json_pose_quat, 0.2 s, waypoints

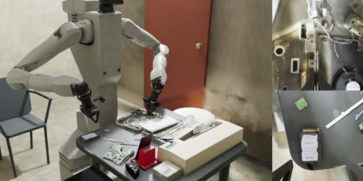R 328 -305 141, 2 28 -96, 99 -16 -3, 80. L 335 158 31, 9 -49 -87, -98 -19 0, 6. Camera 1668 -1191 894, -69 64 -34, 68 74 0
{"right": {"position": [0.328, -0.305, 0.141], "rotation": [0.102, -0.754, -0.642, -0.100], "gripper": 0.080}, "left": {"position": [0.335, 0.158, 0.031], "rotation": [0.163, 0.744, -0.617, 0.197], "gripper": 0.006}}

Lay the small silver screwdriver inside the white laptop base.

{"right": {"position": [0.329, -0.305, 0.141], "rotation": [0.102, -0.753, -0.642, -0.100]}, "left": {"position": [0.335, 0.156, 0.024], "rotation": [0.164, 0.742, -0.619, 0.197], "gripper": 0.000}}
